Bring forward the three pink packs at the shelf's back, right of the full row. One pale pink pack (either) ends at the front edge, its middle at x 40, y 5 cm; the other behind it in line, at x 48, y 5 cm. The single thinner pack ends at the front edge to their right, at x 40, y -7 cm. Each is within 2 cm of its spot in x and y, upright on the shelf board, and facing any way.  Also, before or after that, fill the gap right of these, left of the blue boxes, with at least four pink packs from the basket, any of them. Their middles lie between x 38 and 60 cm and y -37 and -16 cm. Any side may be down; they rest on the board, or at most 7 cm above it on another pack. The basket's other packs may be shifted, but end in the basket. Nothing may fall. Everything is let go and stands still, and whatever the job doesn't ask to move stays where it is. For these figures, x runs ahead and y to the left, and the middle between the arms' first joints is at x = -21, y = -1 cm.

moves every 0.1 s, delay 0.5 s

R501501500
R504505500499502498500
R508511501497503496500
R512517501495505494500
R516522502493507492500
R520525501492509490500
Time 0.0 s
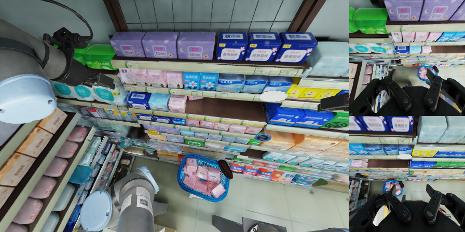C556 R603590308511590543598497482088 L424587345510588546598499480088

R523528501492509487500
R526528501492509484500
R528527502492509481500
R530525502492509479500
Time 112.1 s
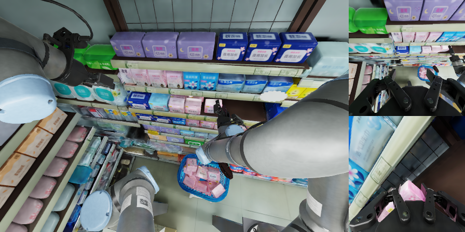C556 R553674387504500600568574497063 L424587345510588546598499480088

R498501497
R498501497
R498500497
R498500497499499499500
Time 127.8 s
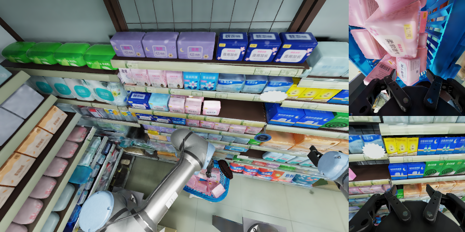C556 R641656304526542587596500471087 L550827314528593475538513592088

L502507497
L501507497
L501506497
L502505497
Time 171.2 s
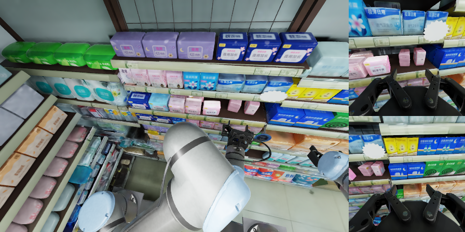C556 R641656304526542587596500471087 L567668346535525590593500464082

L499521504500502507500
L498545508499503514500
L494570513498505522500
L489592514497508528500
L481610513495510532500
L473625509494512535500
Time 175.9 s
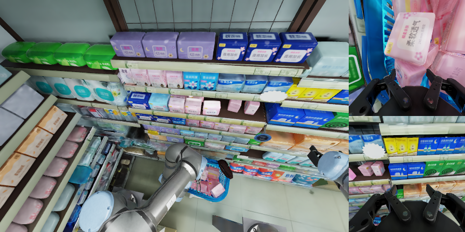C556 R641656304526542587596500471087 L505836320515589543477545414088

L499503500
L500503500
L500503500
L500504500
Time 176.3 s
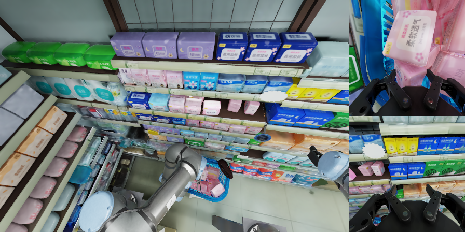C556 R641656304526542587596500471087 L505837320515589543477545414087

L499503500
L499503500
L499503500
L500503500
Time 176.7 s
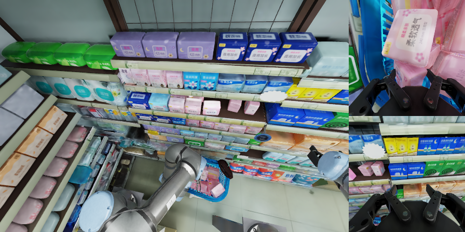C556 R641656304526542587596500471087 L505838321515589543477545414087

L499502499
L499501499
hold
hold
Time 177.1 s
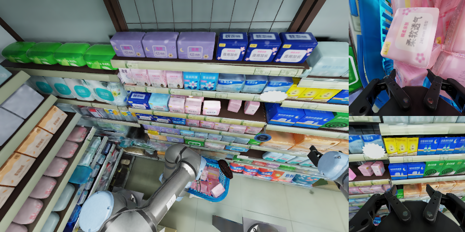C556 R641656304526542587596500471087 L505839321515589543477545414087

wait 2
L500501499500500499460
L500501499500500499460
L500500500500500500460
L501500501500500500460
L501500501500500500460
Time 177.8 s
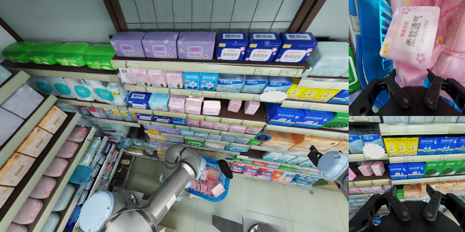C556 R641656304526542587596500471087 L505839321515589543477545414087

L501499501501500500460
hold
hold
L501499501500500500460
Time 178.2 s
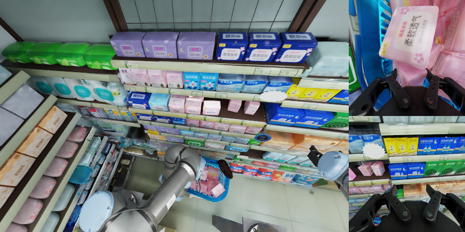C556 R641656304526542587596500471087 L505840321515589542477545414080

L501499501500500500460
L501499501500500500460
L501499502
L501499502
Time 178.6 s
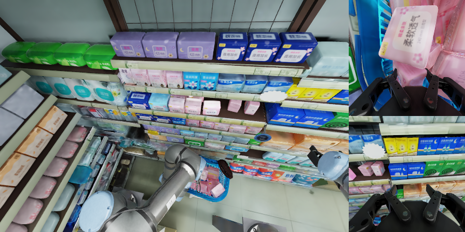C556 R641656304526542587596500471087 L505840321515589543477545414079

L501499502
L501499502
L501493502
L501487503
L502482503
L502482505501500499460
L503481505501500499460
L503481506501500499460
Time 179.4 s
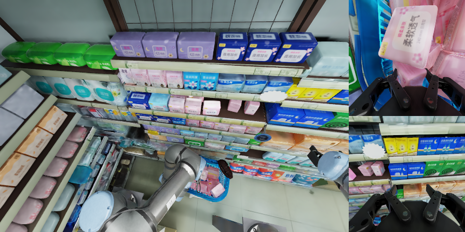C556 R641656304526542587596500471087 L505840321515589542477545414078

L503486505501500499460
L503487505501500499460
L503485505501500499460
L502481505501500500460
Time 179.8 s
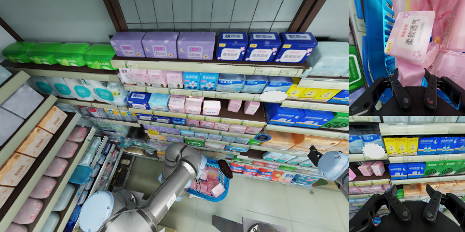C556 R641656304526542587596500471087 L504835320515590542476544414071

L502481505501500500460
L502481505501500500460
L503481505
L503486505
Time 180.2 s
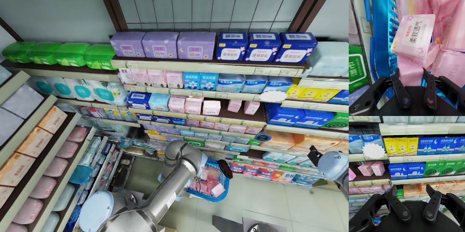C556 R641656304526542587596500471087 L505830321515589542477545414066

L503486505
L502485505
L502481505
L502481505
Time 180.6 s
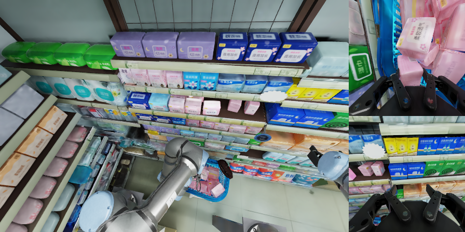C556 R641656304526542587596500471087 L504824322515589542476545414064

L503481505
L503481505
L503487505
L502486504
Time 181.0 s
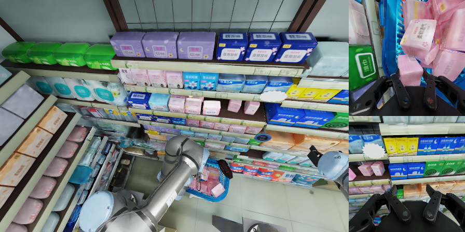C556 R641656304526542587596500471087 L504820322515589542476545414064

L502485504
L502480505
L503481505
L503481505
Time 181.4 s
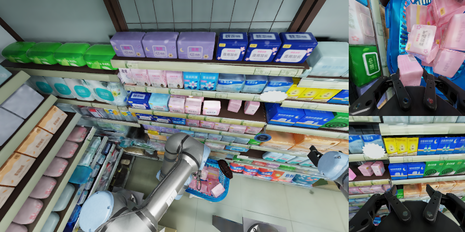C556 R641656304526542587596500471087 L505814323514589542476545414064

L503481505
L502487504
L502493504
L502497503
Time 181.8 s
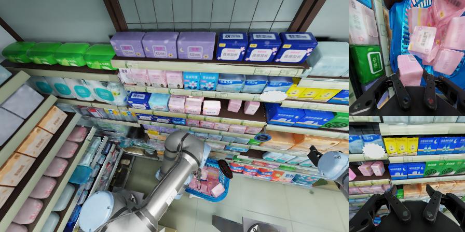C556 R641656304526542587596500471087 L504809323514589542476545414064

L502498503
L502498502
L502498503
L502498502
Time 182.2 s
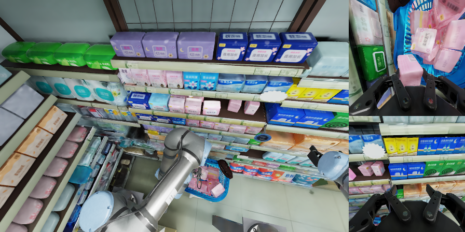C556 R641656304526542587596500471087 L505804324515589542476545414064

L502498502
hold
hold
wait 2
L502498501500499499490
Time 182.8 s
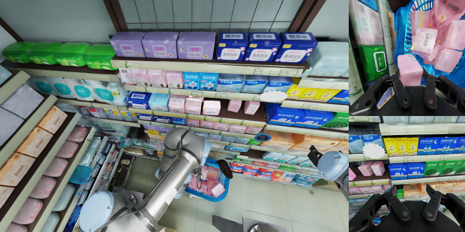C556 R641656304526542587596500471087 L505804324515589543477545414064

L506493505501497498490
L514484511503495496490
L522473516505493495490
L530464520506490492490
L537454523507488490490
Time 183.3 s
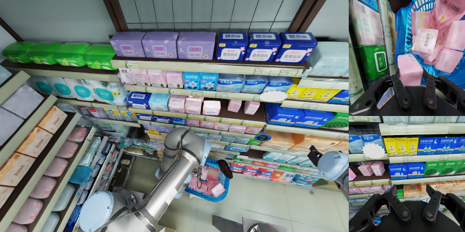C556 R641656304526542587596500471087 L505803325515589543477546414064

L543446523508486487490
L549437522508485484490
L553430518508484481490
L556422514508484479490
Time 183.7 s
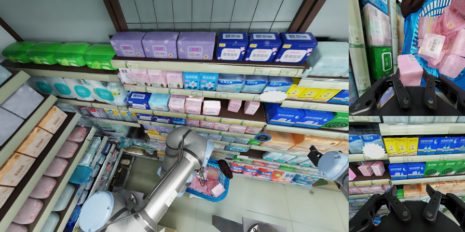C556 R641656304526542587596500471087 L511797329517586548485550415064

L557416509508484476490
L557411503507484474490
L556407497506484472490
L553404490505485471490
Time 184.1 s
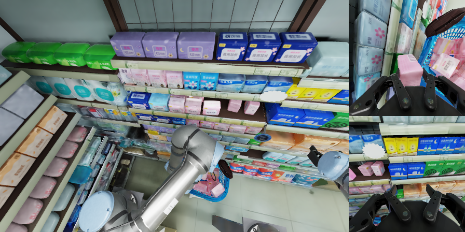C556 R641656304526542587596500471087 L527776337522577559510559420064

L548404485503486470490
L543406480502488469490
L538410477501489470490
L532415474500490471490
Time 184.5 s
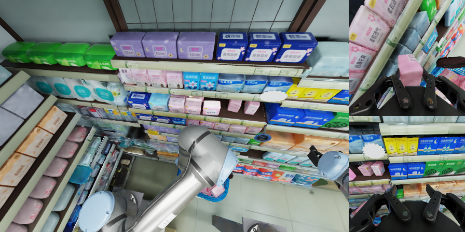C556 R641656304526542587596500471087 L548745340530563572544557431064

L525421473499492473490
L519430474499494475490
L514440477499495479490
L511451480498496482490
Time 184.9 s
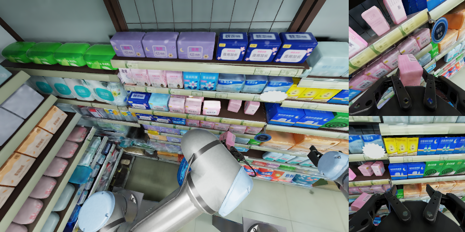C556 R641656304526542587596500471087 L566710334538547580574536443064

L507464485498497487490
L504479491499498492490
L501491496
L500498499
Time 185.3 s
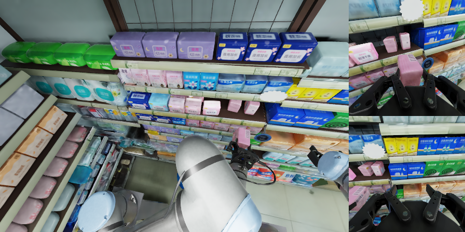C556 R641656304526542587596500471087 L575682325544534583587508451064

hold
hold
hold
L511500515
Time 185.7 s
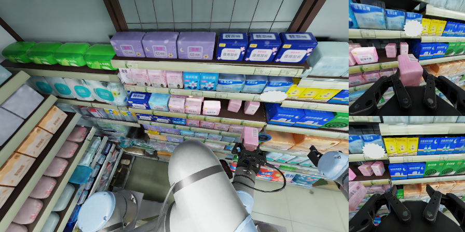C556 R641656304526542587596500471087 L578670320545528584589494454064

L533499551499498502490
L550497585499497503490
L542497581499497503490
L520499544
L504502512
L499503501
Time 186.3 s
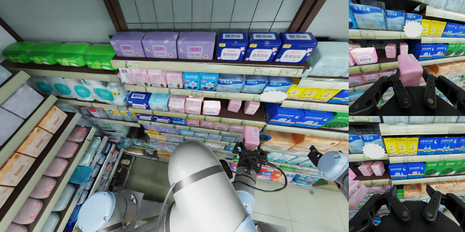C556 R641656304526542587596500471087 L580669323545528585589493455064

L500502500
L500502500
hold
hold
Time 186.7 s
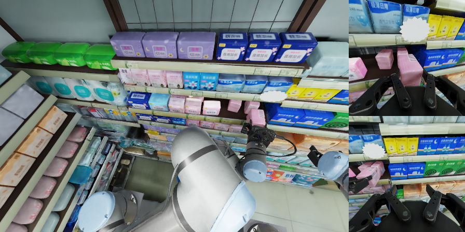C556 R641656304526542587596500471087 L593668346542530586590495457064

hold
L501501506
L502503512
L503504516
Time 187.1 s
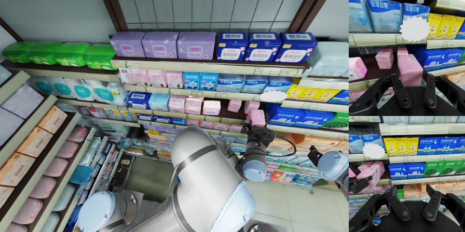C556 R641656304526542587596500471087 L593668346542530586590495457064

L503504516
L503504516
L503504516
L503504515
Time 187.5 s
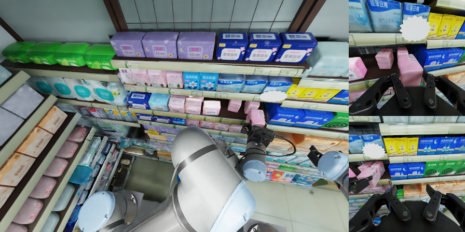C556 R641656304526542587596500471087 L593669347542530586590495457064

L503503514
L502503513
L502502512
L502502511
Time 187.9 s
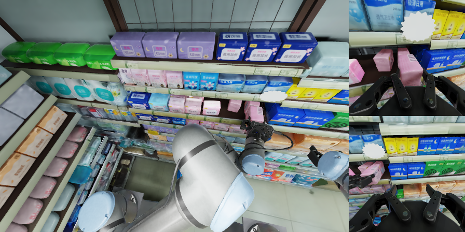C556 R641656304526542587596500471087 L594670353542530586590495457064

L502502510
L502502509
L502502508
L502501507
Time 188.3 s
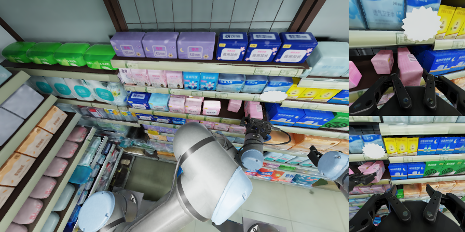C556 R641656304526542587596500471087 L595671358542530586590495457064

L501501507
L501501506
L501501506
L501501505
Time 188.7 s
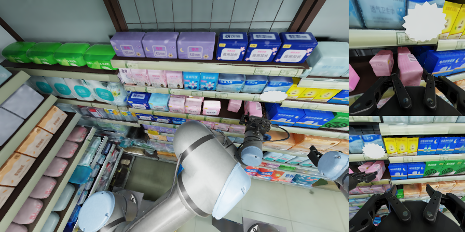C556 R641656304526542587596500471087 L596672361542530586590495457064

L501501505
L501501504
L501501504
L501501504
